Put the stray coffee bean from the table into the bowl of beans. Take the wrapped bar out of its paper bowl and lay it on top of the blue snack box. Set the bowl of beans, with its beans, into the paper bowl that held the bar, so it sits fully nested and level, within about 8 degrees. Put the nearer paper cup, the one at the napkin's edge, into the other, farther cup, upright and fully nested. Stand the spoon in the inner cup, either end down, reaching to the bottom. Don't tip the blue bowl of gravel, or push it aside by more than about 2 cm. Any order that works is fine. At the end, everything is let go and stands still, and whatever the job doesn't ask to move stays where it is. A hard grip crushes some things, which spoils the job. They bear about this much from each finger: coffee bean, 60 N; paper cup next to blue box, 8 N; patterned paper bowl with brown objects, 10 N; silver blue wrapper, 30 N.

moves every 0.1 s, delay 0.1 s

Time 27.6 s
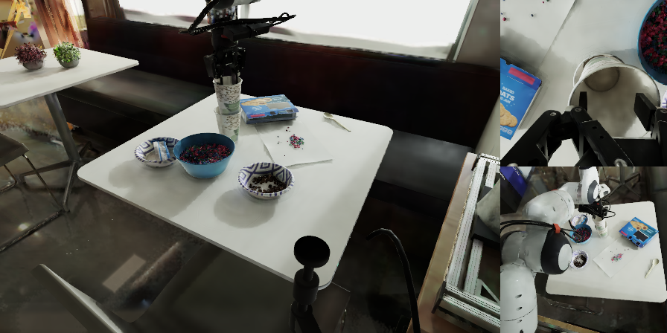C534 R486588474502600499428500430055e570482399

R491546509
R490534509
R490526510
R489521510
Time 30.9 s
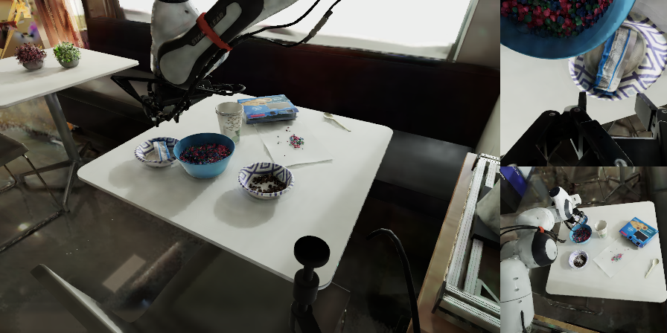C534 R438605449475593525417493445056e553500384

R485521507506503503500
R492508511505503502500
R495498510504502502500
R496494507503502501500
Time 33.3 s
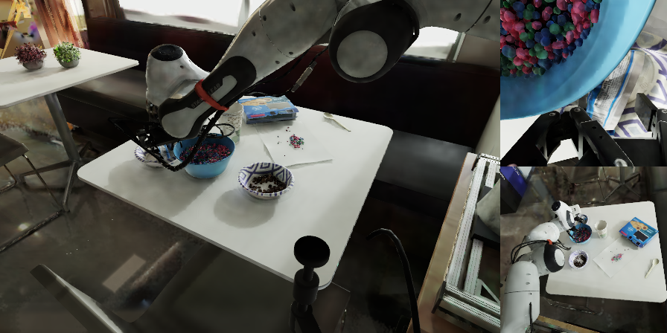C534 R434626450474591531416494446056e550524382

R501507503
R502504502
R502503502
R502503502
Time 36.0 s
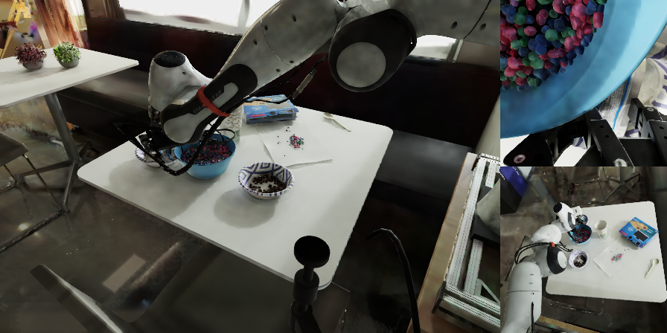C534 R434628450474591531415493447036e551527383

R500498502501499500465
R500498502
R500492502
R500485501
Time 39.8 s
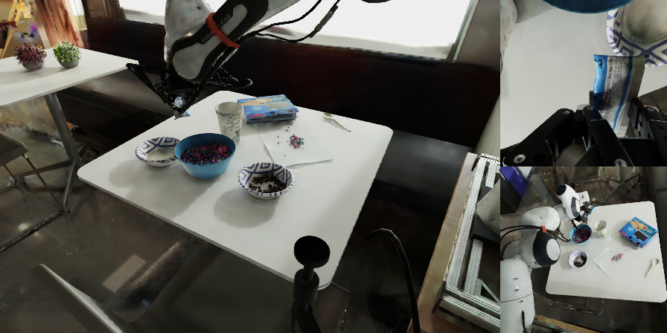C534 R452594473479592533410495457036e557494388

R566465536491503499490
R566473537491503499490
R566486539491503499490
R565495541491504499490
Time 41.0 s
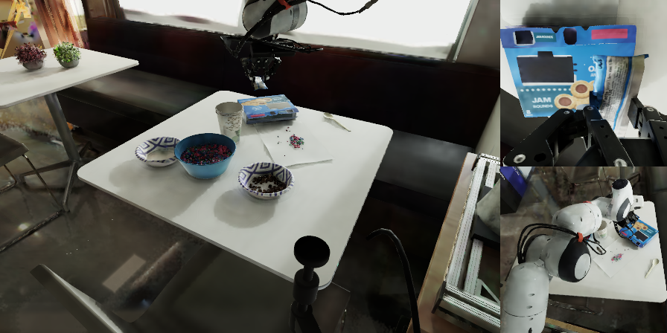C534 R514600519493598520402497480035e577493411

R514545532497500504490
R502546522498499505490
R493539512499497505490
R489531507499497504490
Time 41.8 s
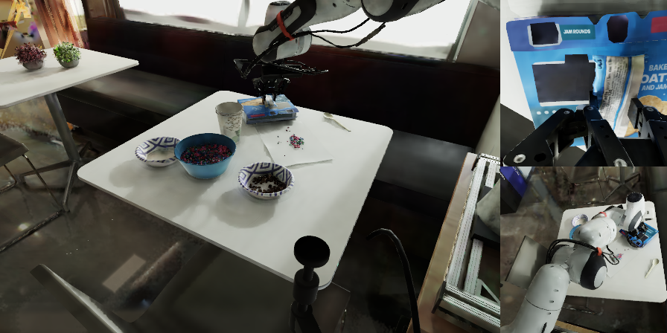C534 R520618526494598518402497482035e580511418

R494499505499498504490
R494501504499498504490
R496502503499498503490
R498502502499498502490
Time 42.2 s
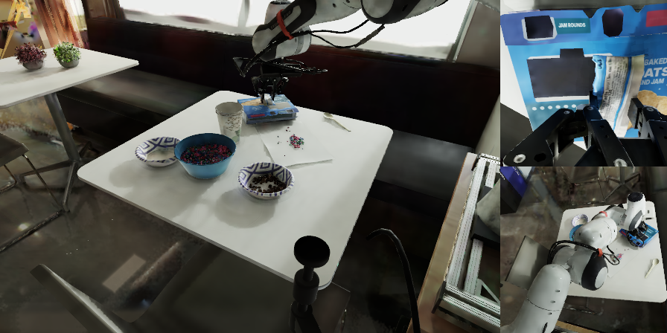C534 R519617527491598517402495481035e580512418

hold
hold
hold
R499499498
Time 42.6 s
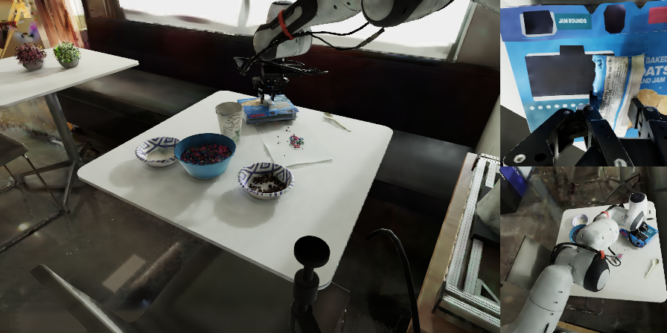C534 R518618528490598517402493480035e581513419

hold
hold
hold
R501500499500500500518
R501499499500500500518
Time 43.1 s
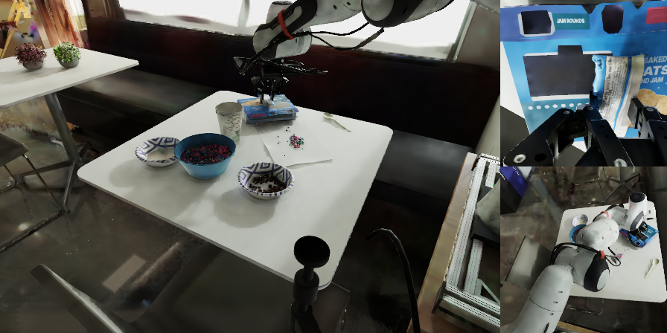C534 R518618528490598517402493480035e581513419

R501499499500500500518
R501499499500501500509
R502488499
R503477499
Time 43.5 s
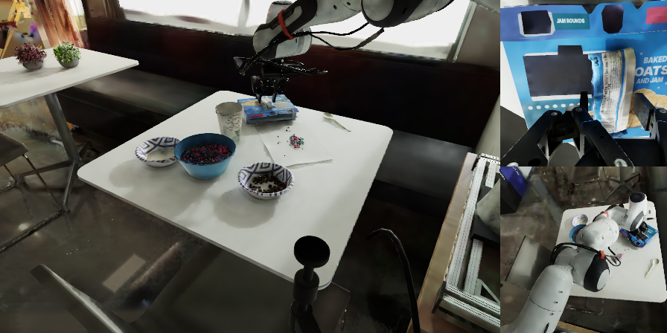C534 R518617528490598517402493480053e581512419

R520462495496498498500
R537450491492496495500
R562449486487493493500
R578453483483491491500
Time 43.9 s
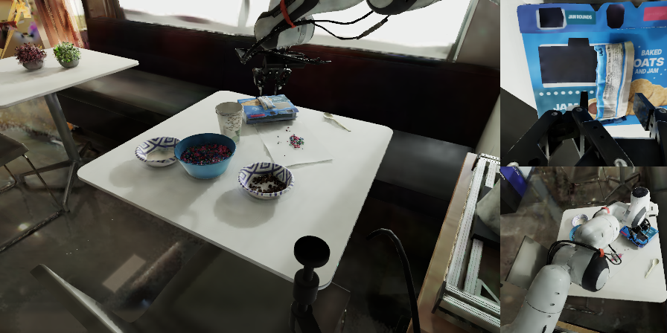C534 R524607528492599512403495477053e584505419

R589467480481490490500
R591479478480489490500
R589498478481489490500
R588511479482489490500
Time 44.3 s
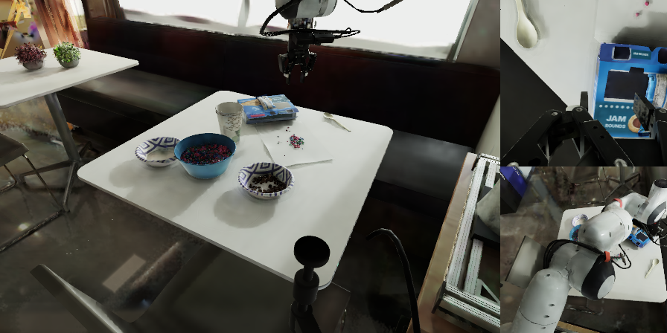C534 R550598523500600491406497467053e592496422

R581524482484489490500
R575531485486490490500
R553535491491493492500
R533536496495495493500
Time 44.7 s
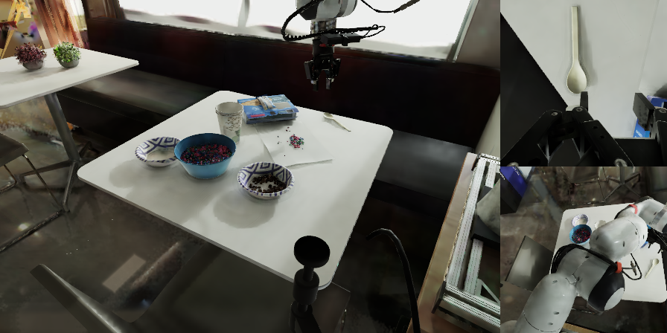C534 R572605516508596474409496459053e598498425

R517525502499497495500
R509514505501498495500
R507504508502498496500
R507500509502499496500
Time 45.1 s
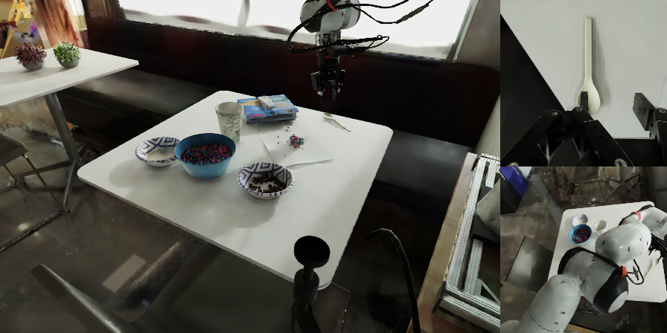C534 R575611514509595471410496457053e599501426

R507500508502499496500
R507501507502499495500
R506502505501500496500
R504502503501500497500
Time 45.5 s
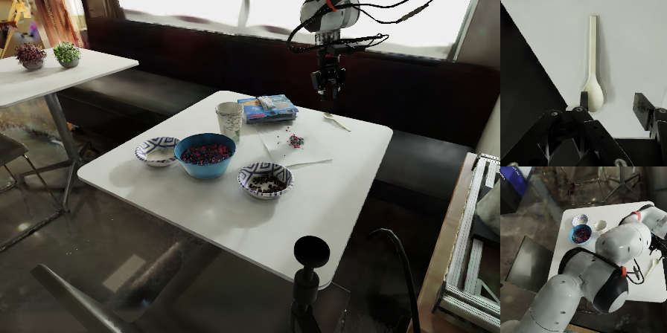C534 R576611516512596473410498456053e599502426

R502502502
R501501501
hold
hold
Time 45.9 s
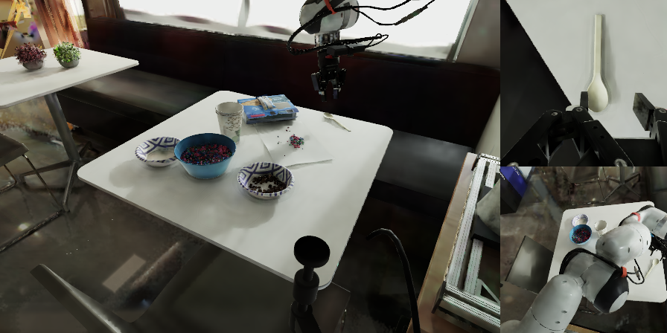C534 R577612516513595473410500456053e599503426

hold
hold
hold
hold
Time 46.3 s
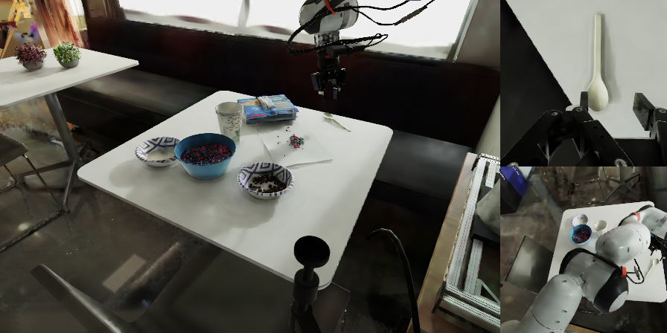C534 R576611516513596474410500456053e599505427

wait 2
R503507500496500499500
R505514500493500497500
R506524503491500496500
R507535504496500497500
R505531509e511580501
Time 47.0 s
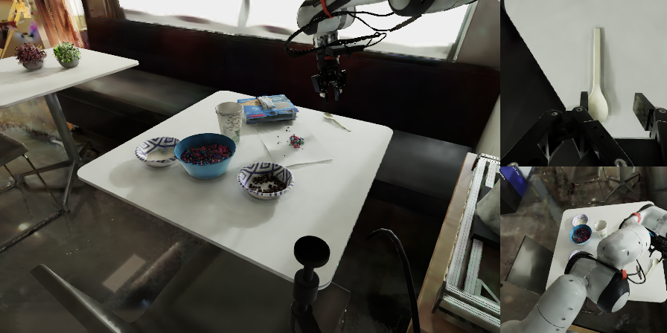C534 R578615513518592465410500456053e599514427

R503519511e510558499
R498507508e509541499
R493500507501497503500e508528499
R491500505501495503500
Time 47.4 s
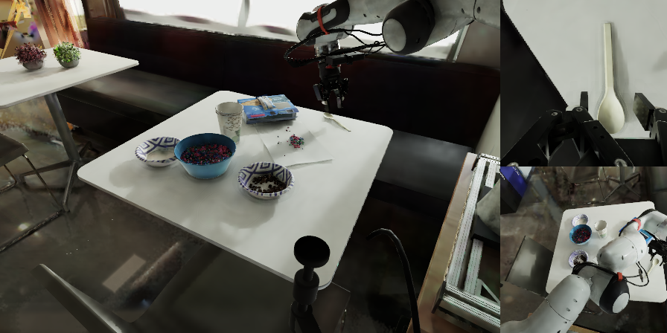C534 R581619515519592465409503459053e599527427

R493503504501496503500
R498505504500497504500
R502504504500499504500
R503503504500499504500
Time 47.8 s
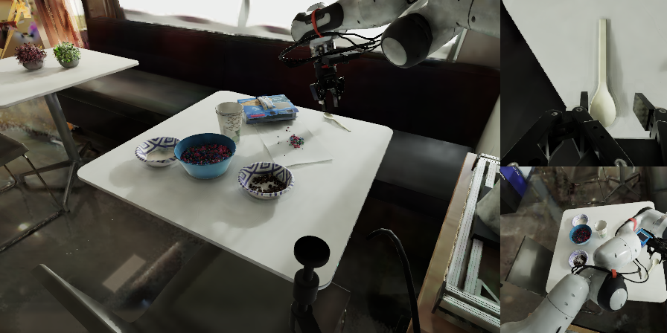C534 R578620515521592466410504456053e599530427

R503502504500500505500
R503501504500500504500
R503501503500500503500
R502501502
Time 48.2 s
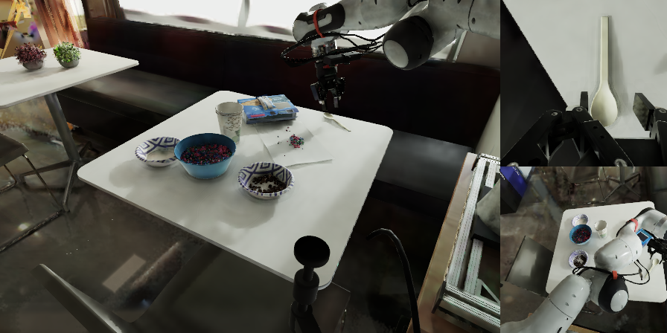C534 R579620516518592466410501456053e600531427

hold
hold
R498500499
hold
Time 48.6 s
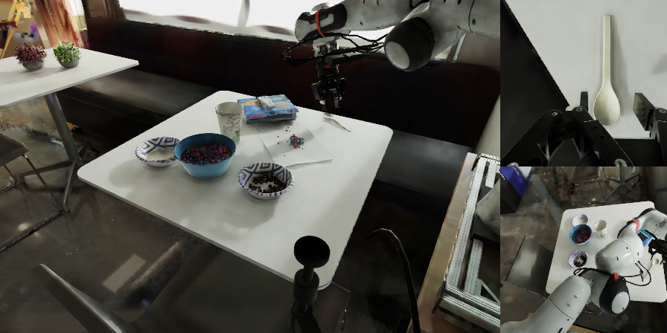C534 R579620516517593466410501455053e601531427

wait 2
R500500501e497495500
R500500505502501501500e492487500
R499500509504501502500e486475499
R499500513506502503500e479460497
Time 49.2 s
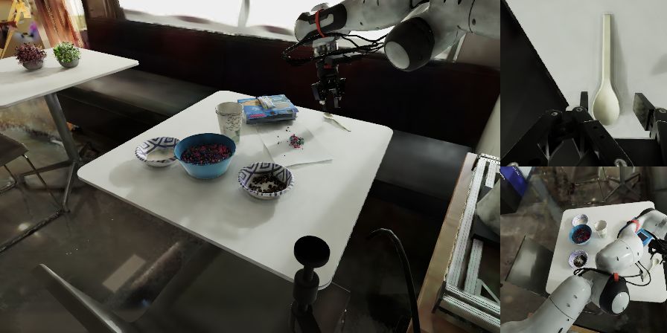C534 R579621517517593468411501455053e600530427

R499498510507502504500e473446495
R497497502507500504500e469437491
R496496493506500504500e467432488
R496495484504499504500e470434487
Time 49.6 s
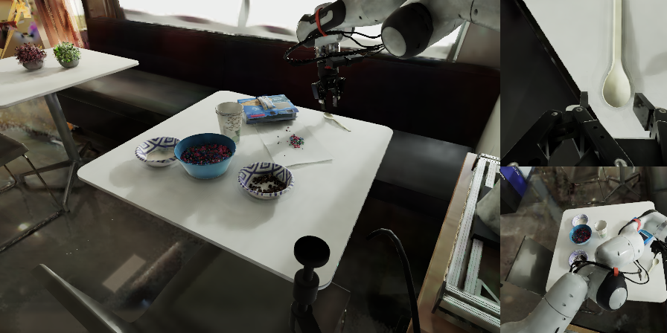C534 R579622523514596477410502456053e597522426

R496495480502499504500e476444487
R496496479500499503500e483457490
R496497482
R495498485
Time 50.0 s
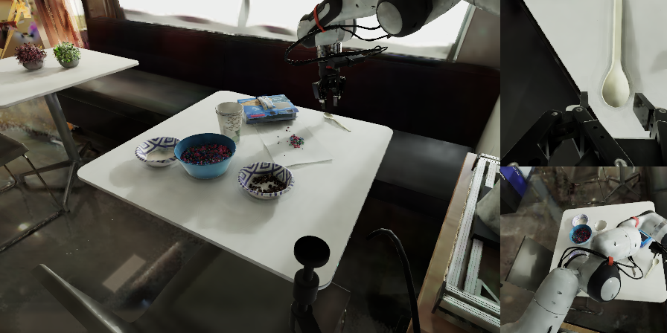C534 R579621521513597478410502456053e592513425

R495499488
R494500490
R497501489
R503504488
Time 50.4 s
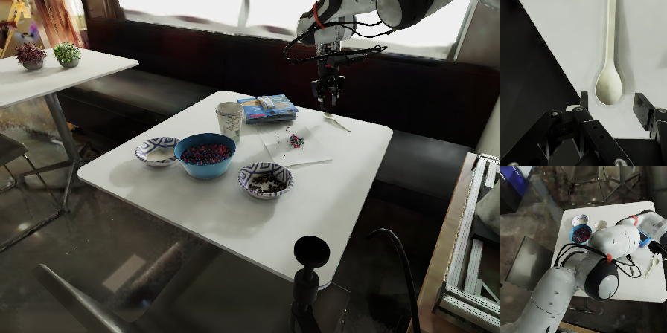C534 R576619521510597480411500455053e591510424

R509507488
R511509491498501498500
R509507495
R506504499
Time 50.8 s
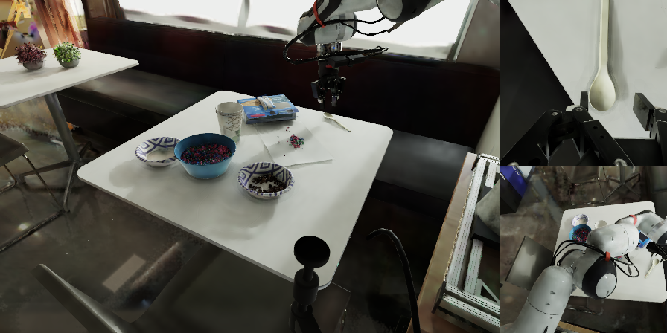C534 R577621518510597478410499456053e590507423

R502501501
R500499502
R499499502
R499499502
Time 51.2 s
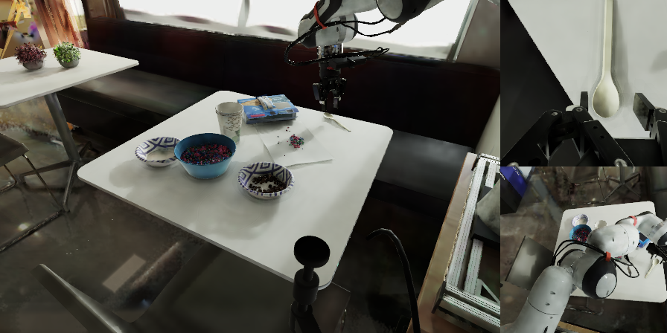C534 R578621517511597478411500455053e590507423

R499499502
R499500502
R499500502
hold
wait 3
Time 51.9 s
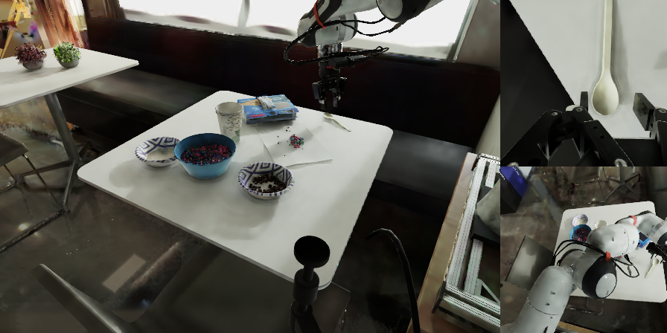C534 R578620518511597479411500455053e590507423

hold
R501502500
R501510501
R501519502
R501522502
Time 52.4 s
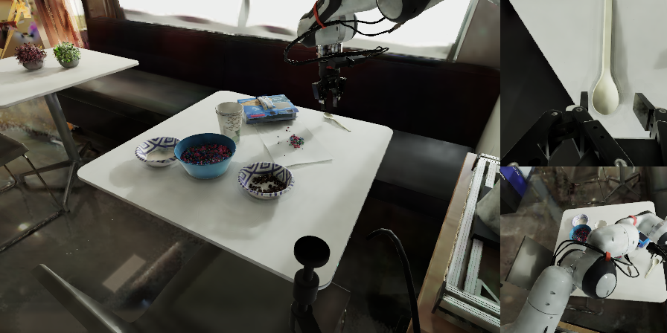C534 R578621518512597478411501455053e590508423

R501523503
R501520504
R500516504
R500510505
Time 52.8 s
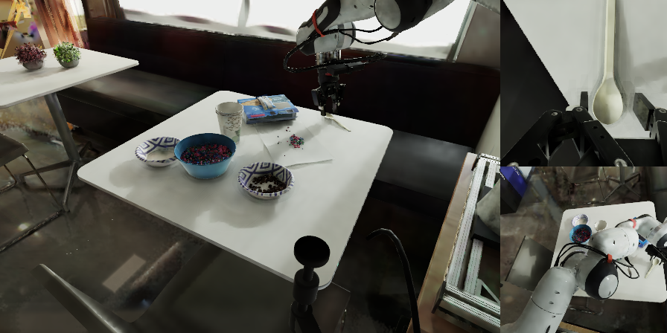C534 R578627517513597477411501455053e590512424

R499506505
R499504505
R499503505
R500503504
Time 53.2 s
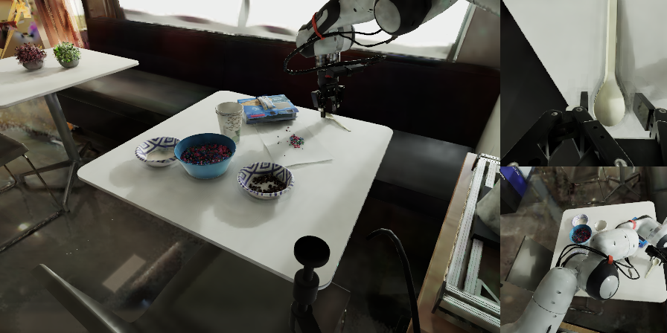C534 R578628517513597478411501455053e591514424

R500503504
R500503503
R499502502
hold
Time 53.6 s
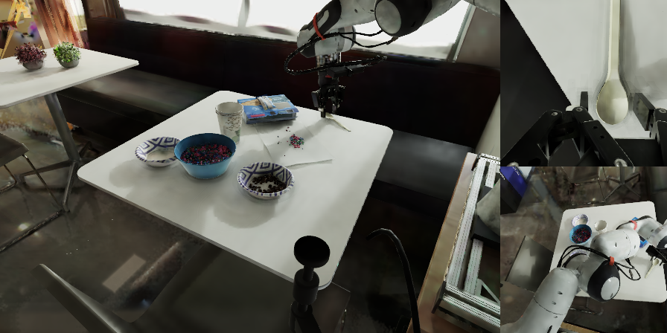C534 R578629518512597478410501455053e591514425

hold
hold
hold
hold
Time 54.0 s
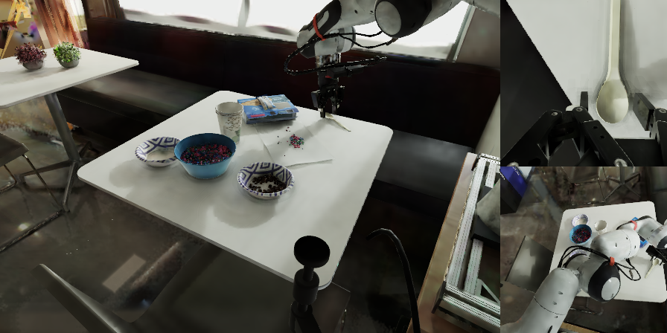C534 R578629518512597478411501455053e591515425

hold
R500500499500501501460
R500499499500501501460
R500499499500501501460
R501499498499501500463
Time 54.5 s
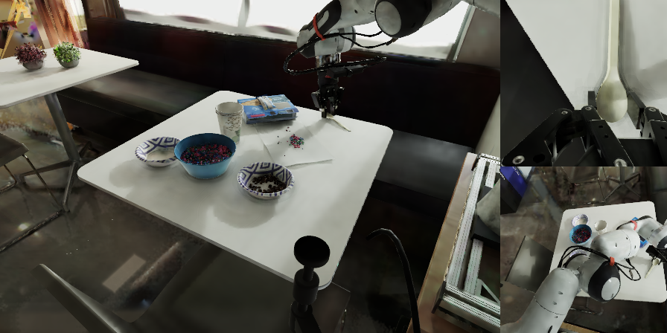C534 R578629519511597479410500456032e591515425

R501499498499500500469
R501499498499500500469
R501499498499500500469
R501499498
R500488496
R500477494500500500490
R487457489506503501490
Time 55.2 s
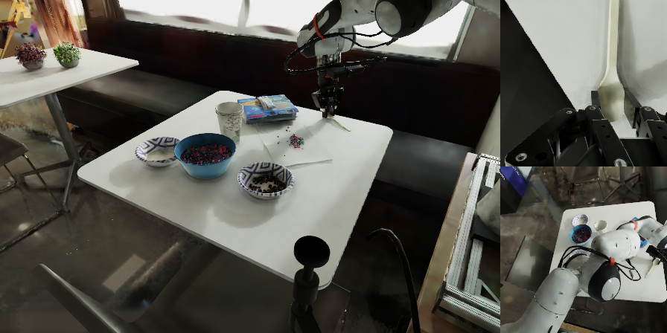C534 R578628519511597479410500456032e590512424

R475440483511505501490
R457431474518508502490
R445428464522511502490
R441431456524512502490
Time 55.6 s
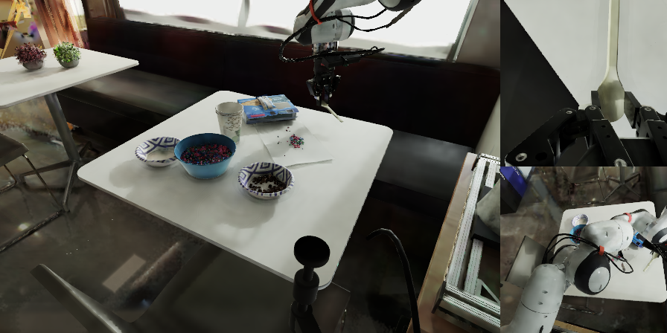C534 R566612521507600495408505462032e583496416

R443435452525513503490
R447438452526514503490
R450440455527514504490
R451441458527513504490
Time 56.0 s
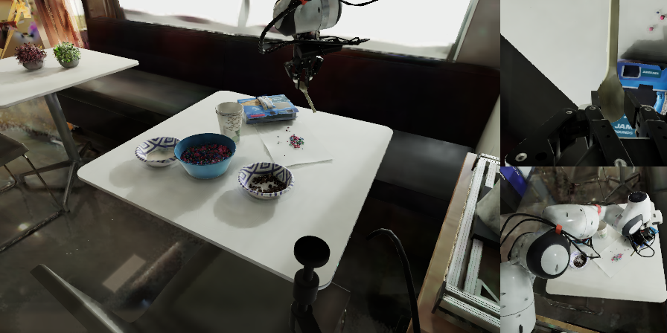C534 R544593512505597523403510477032e571478396

R451441462527513504490
R450442465528513503490
R448443468528513502490
R444446470529512502490
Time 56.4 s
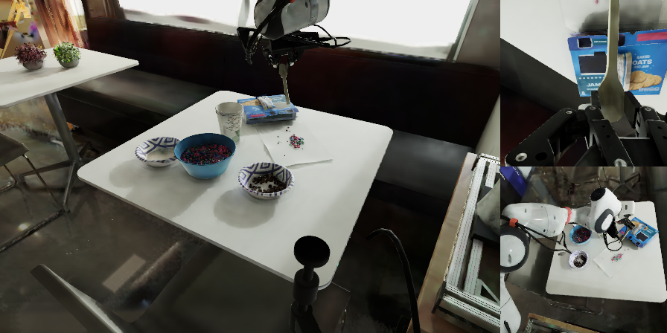C534 R525576502505588548401508494032e562473374

R441449475531512501490
R436459479534513500490
R432466482536513500490
R434482485533512498490
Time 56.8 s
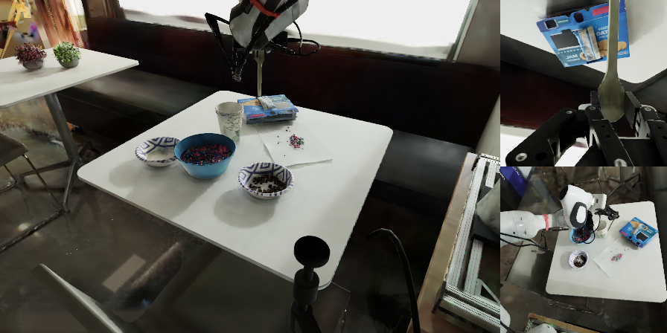C534 R505563492508573568401502510032e553482352

R438495487530510497490
R457508493523507496490
R474515498517505496490
R490509504511503496490
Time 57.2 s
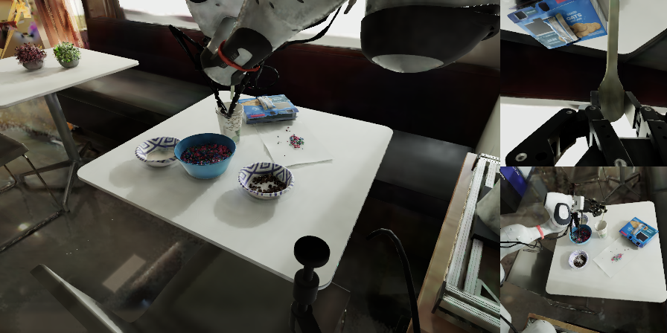C534 R489566486514557581402499518032e546502340

R497499506506502497490
R499491505504501497490
R498488503
R498489502
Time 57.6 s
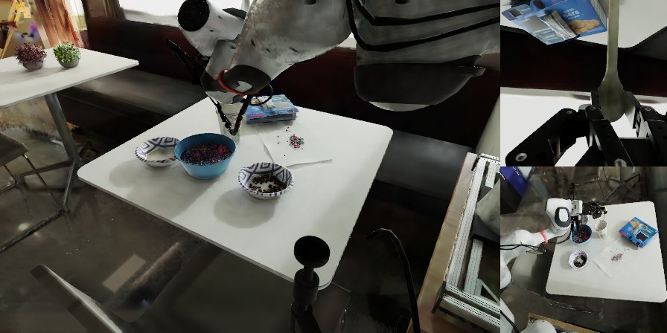C534 R489568487516552584402499519032e545509339

R499491501
R499494501
R500497501
hold
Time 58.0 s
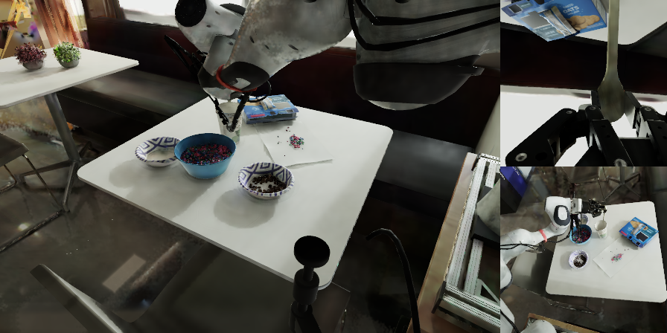C534 R488566487517552584402499520032e545509339

hold
hold
hold
hold
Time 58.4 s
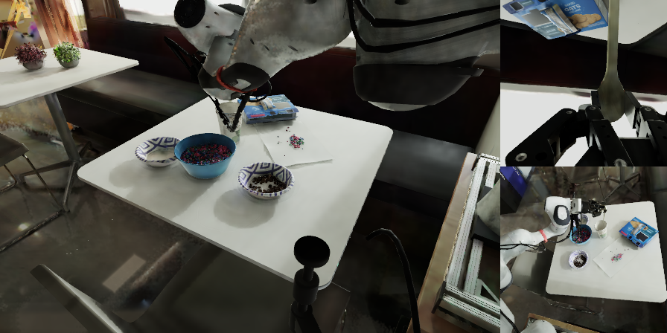C534 R488566487517551584402501520032e545510339

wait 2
R498510498
R497520495
R496535491
R496547487
R495555485
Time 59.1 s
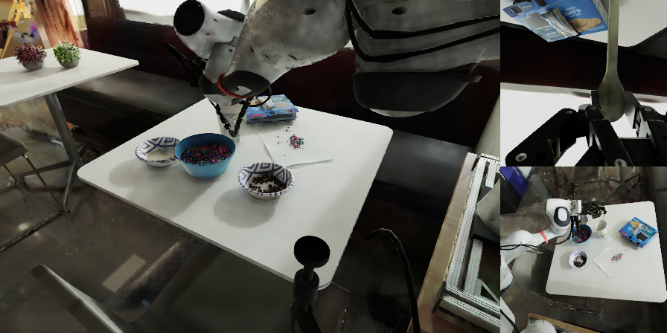C534 R488573486518551584402502519032e545513339

R495557484e500523499
R495550485e500518500
R495542487
R495531490499500503490
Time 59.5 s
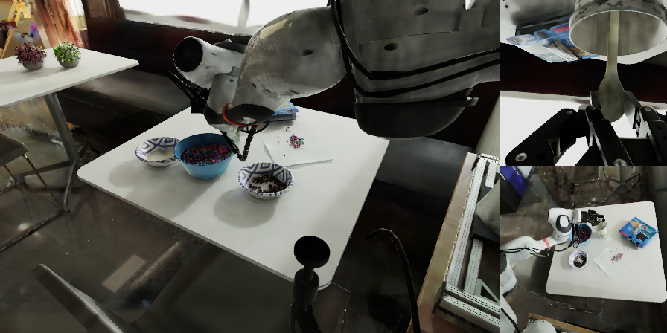C534 R488588481519550584402503520032e545520338

R495524492499499503490
R496516495499499503490
R496510497499499503490
R496506498499499503490
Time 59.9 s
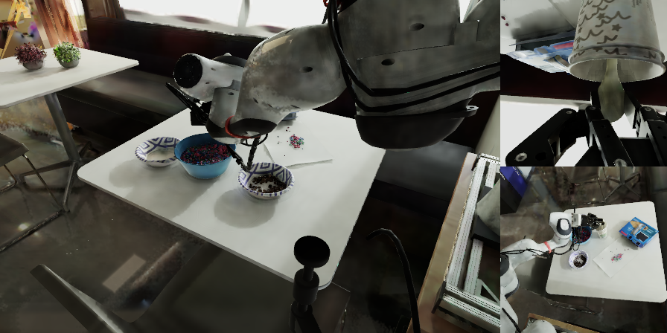C534 R487593480519551584402503520032e545522338

R496505498499499503490
R497505499499499503490
R497505499499499503490
R497504499
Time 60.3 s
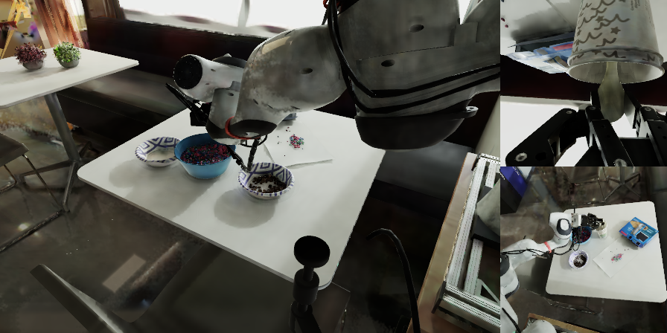C534 R487594479518551584402502520032e545522338

R498503499
hold
hold
hold
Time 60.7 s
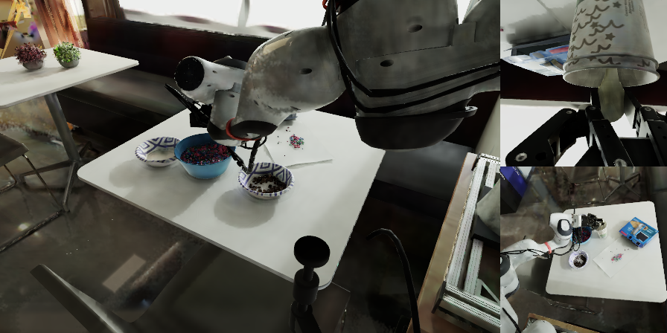C534 R486594479517551584402500519032e545523339

hold
R501499499
R502500499
R502500499
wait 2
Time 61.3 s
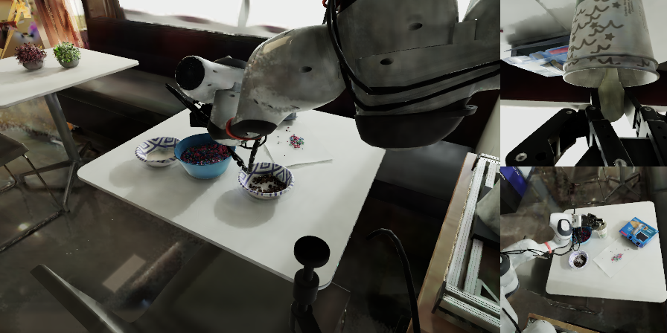C534 R486594479517552584402500520032e545522339

hold
hold
hold
hold
R500499500500500499515
